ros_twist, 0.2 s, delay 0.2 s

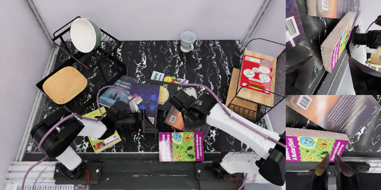R 165 -181 144, 37 -11 -92, 16 -97 17, 9. L 169 -16 75, 15 -90 -40, -28 -43 86, 65. Camera -172 10 975, 50 1 -86, 1 -100 -1

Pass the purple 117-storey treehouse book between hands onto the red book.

right_twist: {linear: {x: 0.000, y: 0.000, z: 0.000}, angular: {x: 0.00, y: 0.00, z: 0.00}}
right_gripper: {position: 0.009}
left_twist: {linear: {x: -0.014, y: -0.007, z: -0.020}, angular: {x: -0.03, y: -0.06, z: -0.14}}
left_gripper: {position: 0.068}
